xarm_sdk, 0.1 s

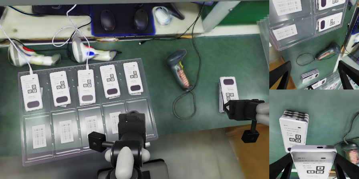R 448 -324 126, 30 -7 -95, 9 99 -4, 62. L 428 76 216, 48 -27 -84, 87 -1 50, 75. Camera 400 165 772, 23 -18 -96, -15 -98 15
right.set_servo_cartesian([448.4, -324.1, 126.3, -177.4, 17.7, 175.6])
right.set_gripper_position(584)
left.set_servo_cartesian([428.4, 76.2, 216.4, 149.1, 13.2, 81.9])
left.set_gripper_position(709)

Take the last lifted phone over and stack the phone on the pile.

right.set_servo_cartesian([447.3, -348.3, 110.1, -179.3, 16.0, 168.5])
right.set_gripper_position(200)
left.set_servo_cartesian([428.3, 76.3, 216.1, 149.1, 13.1, 81.8])
left.set_gripper_position(717)
